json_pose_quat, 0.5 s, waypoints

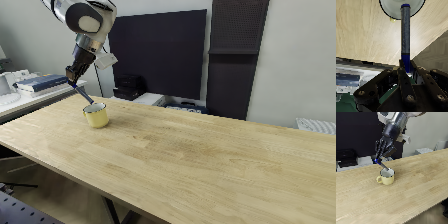R 547 270 209, -18 61 -77, -96 -27 1, 17. Camera 78 -342 392, 81 34 -47, 35 -93 -6
{"arm": {"position": [0.547, 0.270, 0.209], "rotation": [0.199, -0.750, 0.569, 0.271], "gripper": 0.017}}

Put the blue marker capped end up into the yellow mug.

{"arm": {"position": [0.555, 0.253, 0.122], "rotation": [0.199, -0.751, 0.571, 0.267], "gripper": 0.000}}
